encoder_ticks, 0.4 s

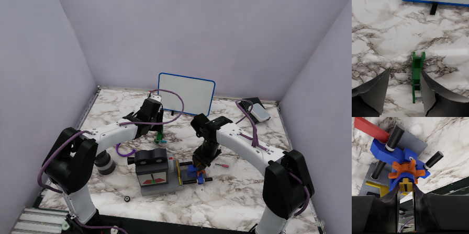R joints 35 105 83 -67 0 77, 250 -83 100, 0 0 -100, -67 -75 1, 20. L joints -26 103 69 -7 -17 -16, 443 140 107, 77 -4 -64, -5 -100 0, 52. Camera -77 5 810, 63 4 -78, 9 -100 3
2447,3246,2988,1285,2049,2928,20,1754,3225,2831,1966,1859,1869,52

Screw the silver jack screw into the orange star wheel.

2449,3187,2916,1299,2042,3361,16,1754,3225,2831,1966,1859,1869,53
